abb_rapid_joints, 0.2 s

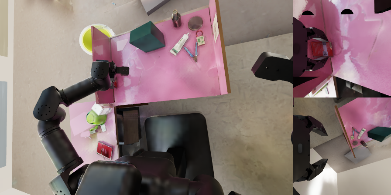R joints -93 -113 75 -137 -18 47 58, 413 -497 331, 60 -7 -80, 72 -39 58, 100. L joints -102 30 -130 -93 9 56 -76, 464 292 47, -8 49 -87, -99 9 14, 70. Camera 273 -237 853, 5 34 -94, -11 -93 -35
T_ROB_R: MoveAbsJ [-93.5,-113.3,74.6,-136.5,-18.5,47.0,58.2], vmax, fine, tool0;
T_ROB_R: g_MoveTo 100.5;
T_ROB_L: MoveAbsJ [-101.9,29.5,-130.2,-92.6,8.7,55.9,-76.1], vmax, fine, tool0;
T_ROB_L: g_MoveTo 69.5;

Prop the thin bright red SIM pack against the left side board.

T_ROB_R: g_MoveTo 99.9;
T_ROB_L: MoveAbsJ [-101.4,29.7,-130.2,-92.2,8.6,55.6,-75.6], vmax, fine, tool0;
T_ROB_L: g_MoveTo 59.4;
